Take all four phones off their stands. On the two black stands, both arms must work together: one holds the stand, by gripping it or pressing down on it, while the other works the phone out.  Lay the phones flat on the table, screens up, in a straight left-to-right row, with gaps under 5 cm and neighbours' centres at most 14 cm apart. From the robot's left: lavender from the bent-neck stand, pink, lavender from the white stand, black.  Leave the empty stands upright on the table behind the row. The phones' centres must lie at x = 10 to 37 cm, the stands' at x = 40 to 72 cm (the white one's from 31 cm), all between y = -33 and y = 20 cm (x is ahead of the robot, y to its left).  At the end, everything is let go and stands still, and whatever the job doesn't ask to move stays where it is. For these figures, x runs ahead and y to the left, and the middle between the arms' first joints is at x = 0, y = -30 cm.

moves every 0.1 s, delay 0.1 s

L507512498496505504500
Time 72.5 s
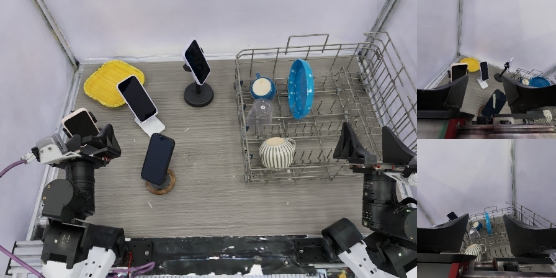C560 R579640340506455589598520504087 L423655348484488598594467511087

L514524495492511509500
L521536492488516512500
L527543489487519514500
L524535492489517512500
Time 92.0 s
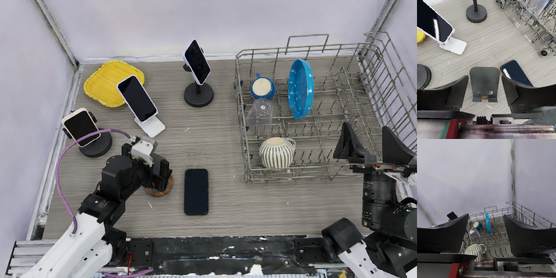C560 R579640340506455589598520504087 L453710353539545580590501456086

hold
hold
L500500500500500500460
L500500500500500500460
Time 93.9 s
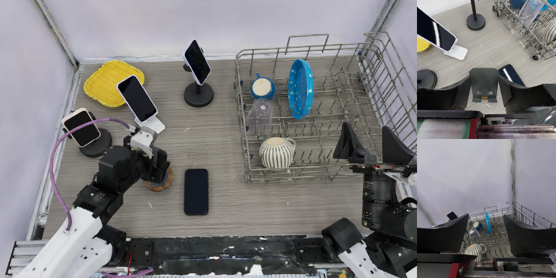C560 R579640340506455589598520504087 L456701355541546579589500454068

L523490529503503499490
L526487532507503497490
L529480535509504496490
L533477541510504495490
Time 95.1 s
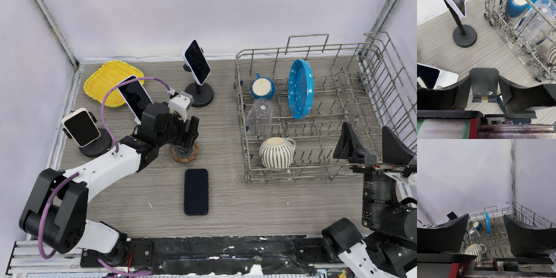C560 R579640340506455589598520504087 L476705383546553571584499446068

L535480536507507496490
L535480535507507496490
L533481532507507496490
L534484532506507497490
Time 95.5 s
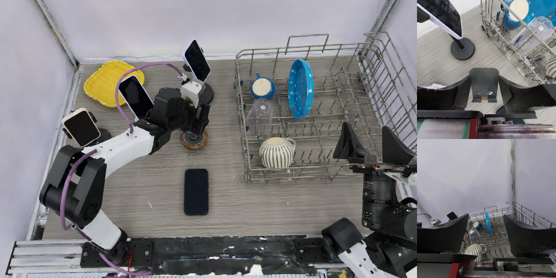C560 R579640340506455589598520504087 L485704394549551571582499443068

L534486532505507497490
L532486530505507498490
L531491527504507498490
L527496521503506499490
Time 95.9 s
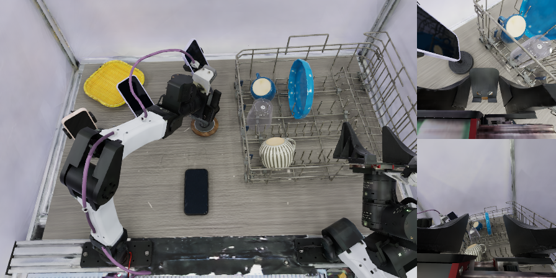C560 R579640340506455589598520504087 L493703405552549570580500440068

L525498518502506499490
L520502513502505499490
L515503509502505499490
L512502506503504498490
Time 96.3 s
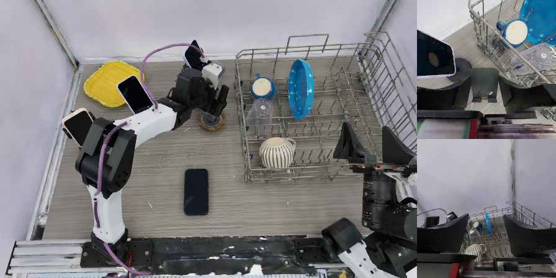C560 R579640340506455589598520504087 L499706411554550568579499438068

L511497505504504498490
L510493505505504497490
L509493504505504497490
L509496504505503497490
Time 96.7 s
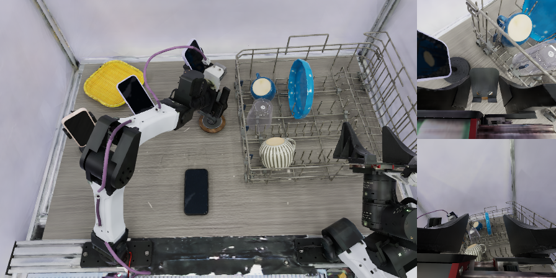C560 R579640340506455589598520504087 L499710411554551567578499438068

L508496503505503497490
L507499502504503498490
L506501501503503498490
L505501500503503499490
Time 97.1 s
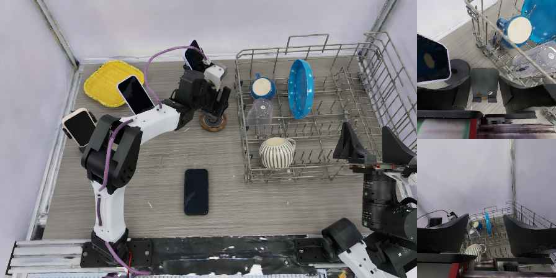C560 R579640340506455589598520504087 L500710412555549568578500438068

L505501499503503499490
L504501498502503499490
L504501498502503499490
L504501498502503499490
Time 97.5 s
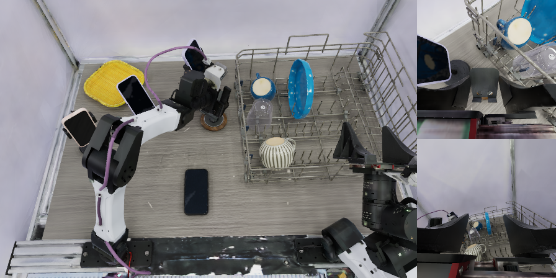C560 R579640340506455589598520504087 L500710413555548568578500438068

L504501498502503499490
L503501497501503499490
L502501497
L502501497
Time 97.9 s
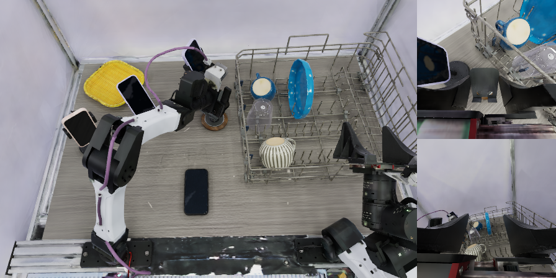C560 R579640340506455589598520504087 L501710413556547568577500436068

L501501498
hold
hold
hold
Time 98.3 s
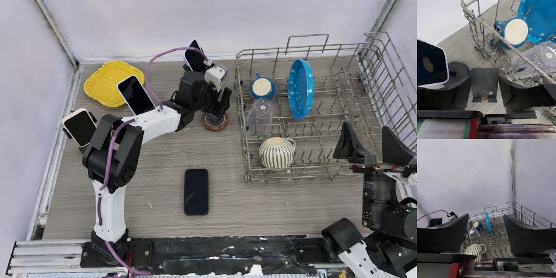C560 R579640340506455589598520504087 L502710413557546568576500435068

hold
L499501499500500500519
L499501499500500501519
L499501499500500500518
L498502499
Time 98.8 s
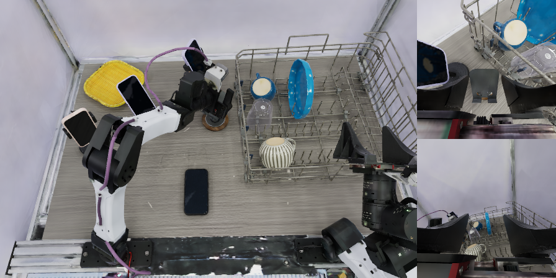C560 R579640340506455589598520504087 L502709413558545568576500435085

L498503499
L497503499
L498502499
L494496495
L491490492500499500500
L486480487501498500500
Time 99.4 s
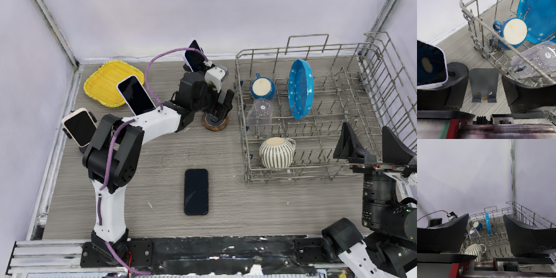C560 R579640340506455589598520504087 L502711412558546567576500435086

L483468485504498498500
L476459486503493498500
L470458489501488498500
L465468494498480499500
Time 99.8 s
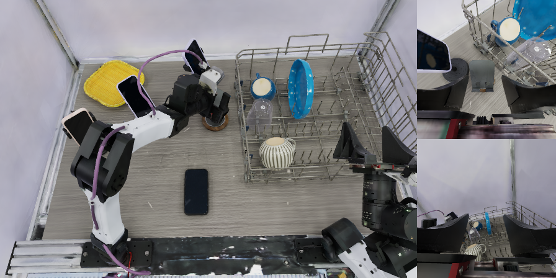C560 R579640340506455589598520504087 L498704406558544568576500435086

L459481498495474500500
L456494500493470500500
L455500501492468500500
L455499501493467500500
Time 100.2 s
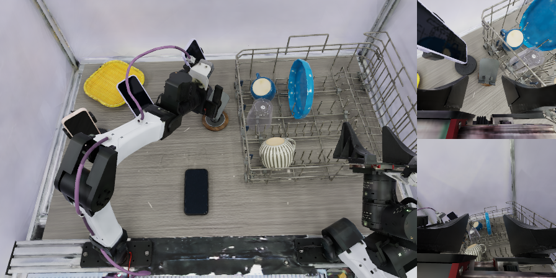C560 R579640340506455589598520504087 L490696404546544577586499450086

L454495500495467499500
L453491499497466499500
L452490498498466499500
L450490498498466499500
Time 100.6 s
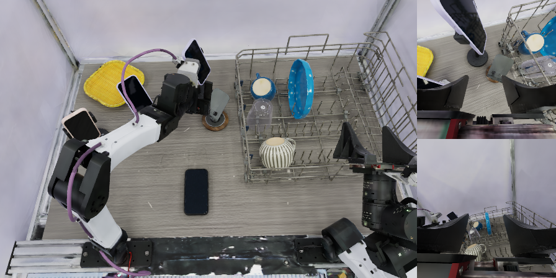C560 R579640340506455589598520504087 L480695404524547585597497474086

L449492498497466499500
L447494499497466499500
L445493500496466499500
L444490502497466499500
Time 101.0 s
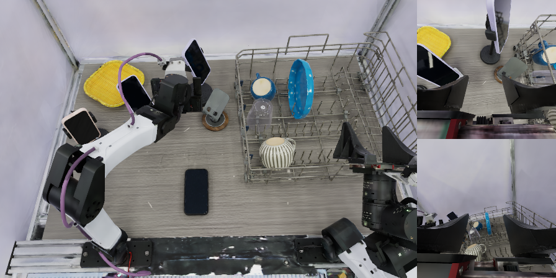C560 R579640340506455589598520504087 L470694402502550587600497499086

L443485504499465499500
L443484506500465499500
L443487504500465500500
L444492504500467501500
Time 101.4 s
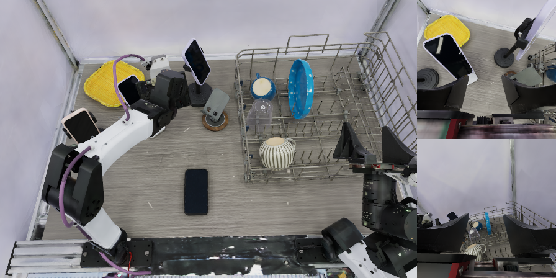C560 R579640340506455589598520504087 L457693402480552583597495526086

L448498504500470502500
L454504503499473503500
L464504502499479503500
L470503503500483503500
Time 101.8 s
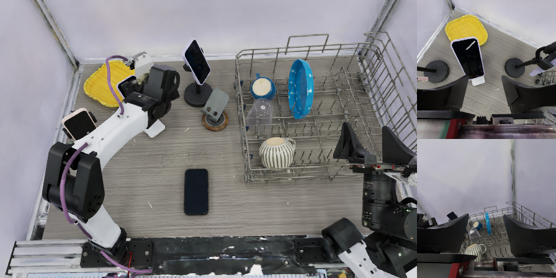C560 R579640340506455589598520504087 L446692403463553576588495547086

L474502504501487503500
L476502505501488503500
L477503506501489503500
L478504506501489503500
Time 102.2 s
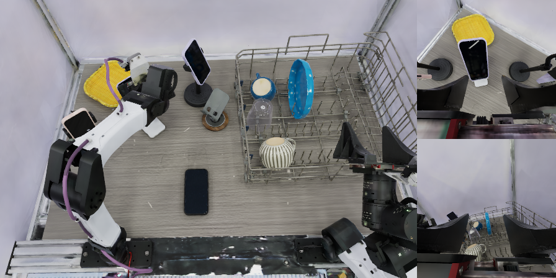C560 R579640340506455589598520504087 L442694403458553573585495553086

L479504506501490503500
L479504507501490502500
L481502506502491502500
L483501505502491502500
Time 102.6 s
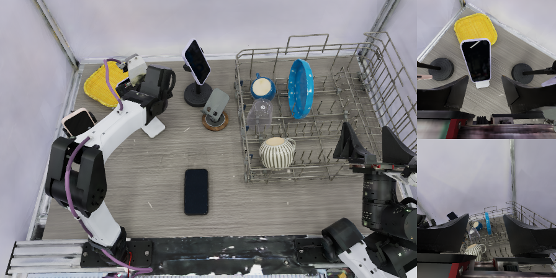C560 R579640340506455589598520504087 L440696404455554571583496555086

L486499504502492502500
L486499503502493503500
L486500503501493503500
L486500503501493503500
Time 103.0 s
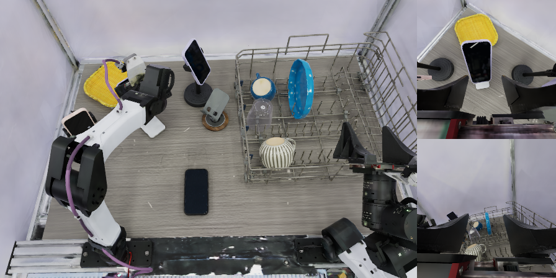C560 R579640340506455589598520504087 L439696404455553571583495556086

L488500502501493503500
L492498501501495502500
L496495501
L499494501
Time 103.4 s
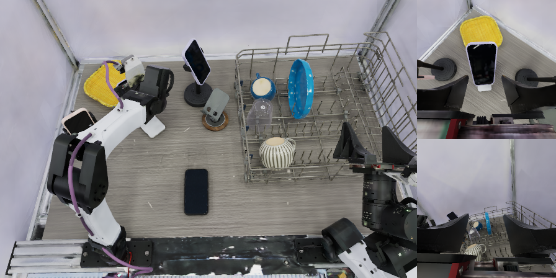C560 R579640340506455589598520504087 L436697404449552569580497561086

L500496500
hold
L500502498
L500502499
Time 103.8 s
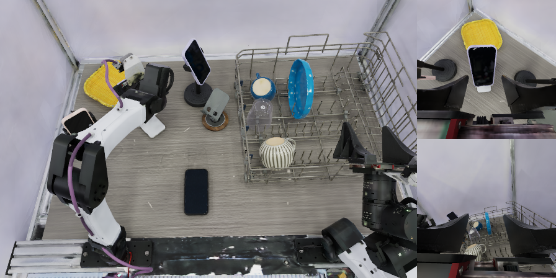C560 R579640340506455589598520504087 L436696405448551569579497561086

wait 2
L497508505498499500500
L495513509497498501500
L494517513496498501500
L496515509496498501500
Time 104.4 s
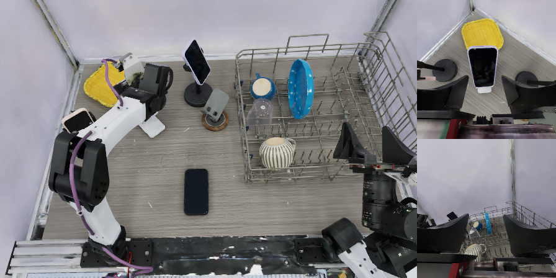C560 R579640340506455589598520504087 L435697406447552567578498563086

L496512507497499500500
L497507506498499500500
L496506507
L497507506
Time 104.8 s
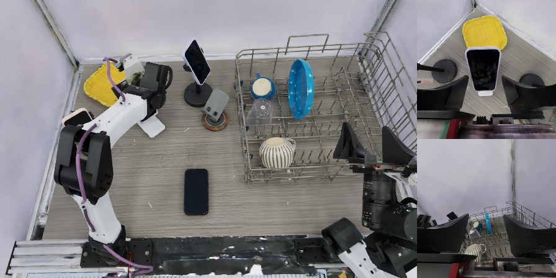C560 R579640340506455589598520504087 L433701408445553564577501564086

L497509505498499500500
L498508505
L497508506
L496508504
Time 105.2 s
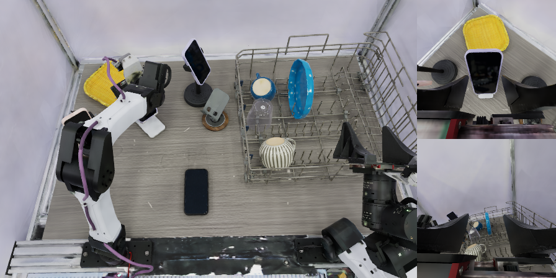C560 R579640340506455589598520504087 L431703409444554563576502566086

L498505504
L501504504
L503505503
L503504503
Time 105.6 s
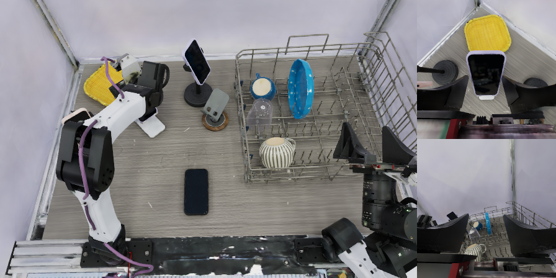C560 R579640340506455589598520504087 L430703410443554562575503566086

L503504503
L503504503
L503504503
L502504502
L502503500
L501502499
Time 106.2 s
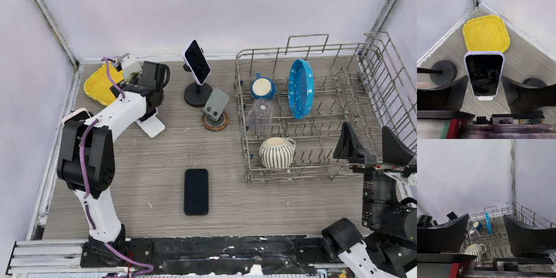C560 R579640340506455589598520504087 L430704411444554563575501566086

L500502498
L500502498
L500502498
L499502498
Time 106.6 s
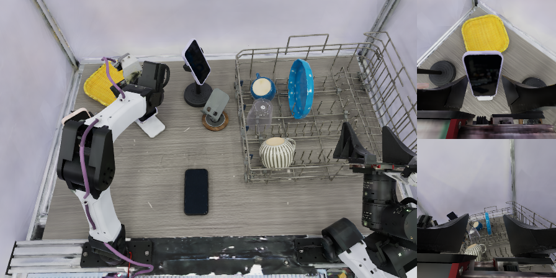C560 R579640340506455589598520504087 L431704411444554563576501565086

L499502498
L499502498
hold
hold
hold
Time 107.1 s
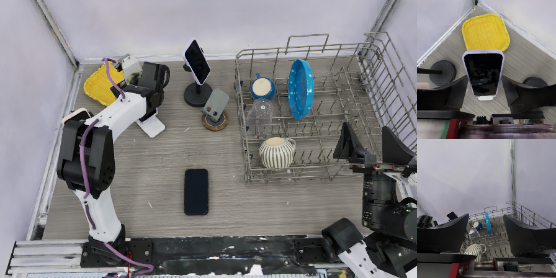C560 R579640340506455589598520504087 L430704410444554563576502565086

hold
L500499500500499500460
L500499500500499500460
L500499500500499500460
L500499500500499500460
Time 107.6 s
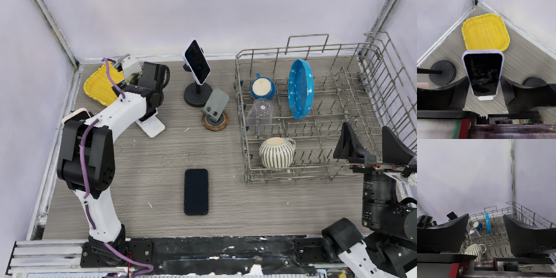C560 R579640340506455589598520504087 L430704410444554563576502565076

L500499500500499500460
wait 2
L497494502
L495489505
L494480507
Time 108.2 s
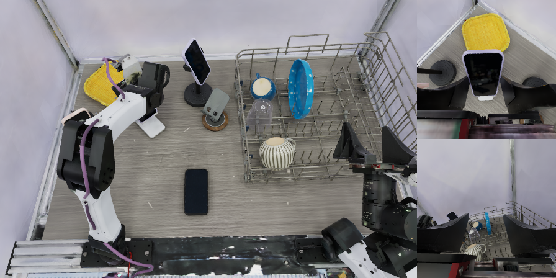C560 R579640340506455589598520504087 L430704410444555563576502565076

L493472509
L500464500499502499490
L507459491498505498490
L515469476494510496490
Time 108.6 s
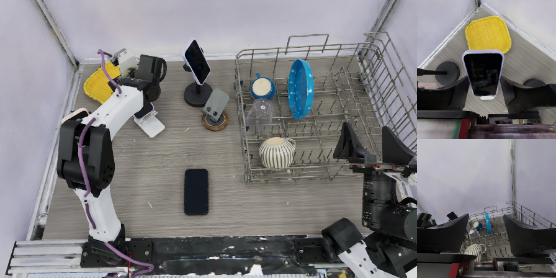C560 R579640340506455589598520504087 L428700411443557560575505566076

L518476464493512495490
L522478460494514494490
L525486456493515493490
L525497455491515493490
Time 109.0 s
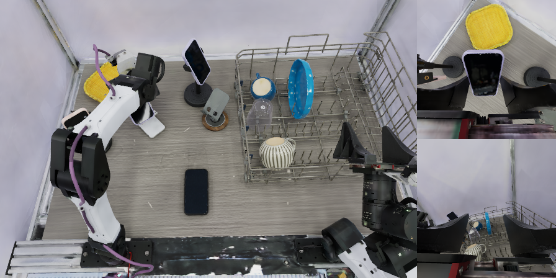C560 R579640340506455589598520504087 L431696402450565558580507560076

L523505455490515493490
L518504466493512495490
L518504467494513495490
L519504467495513494490
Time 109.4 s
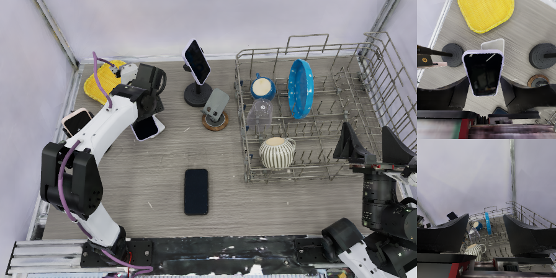C560 R579640340506455589598520504087 L436699390460574555586509550076

L521507460493515493490
L519503469495513494490
L520503469495513493490
L520506468495514492490
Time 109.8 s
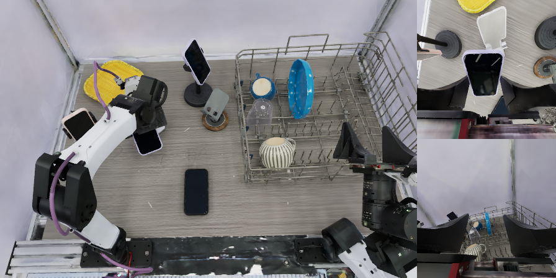C560 R579640340506455589598520504087 L440703380469580551591509541076

L521511460493515492490
L518506469495513493490
L520505469495513493490
L521507468494514492490
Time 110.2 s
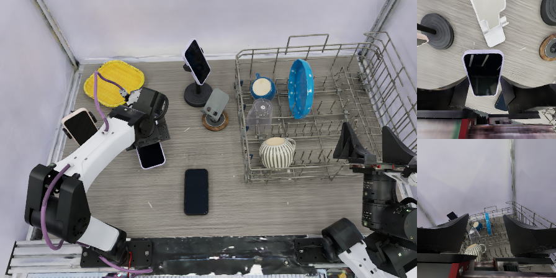C560 R579640340506455589598520504087 L444707370478586547595506532076

L522511460492516492490
L522512456490516492490
L521512455489516492490
L520512456489516492490
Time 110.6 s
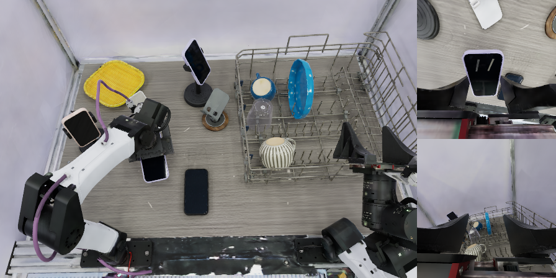C560 R579640340506455589598520504087 L449711359488591541598503521076

L518518456489515492490
L517522457489515492490
L515521464491513493490
L513523475494510493490
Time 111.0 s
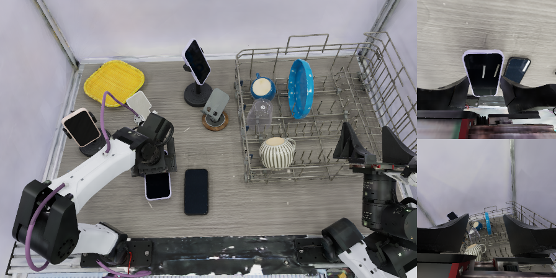C560 R579640340506455589598520504087 L452718347497595530599500510076

L513521486497508493490
L512520492500507494490
L512517497499506496490
L511515500498505498490
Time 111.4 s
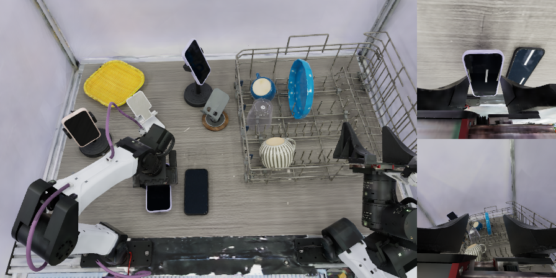C560 R579640340506455589598520504087 L453725341500597524600499506076

L510514501496505499490
L509510500497504499490
L509507501497504498490
L510505502498504498490
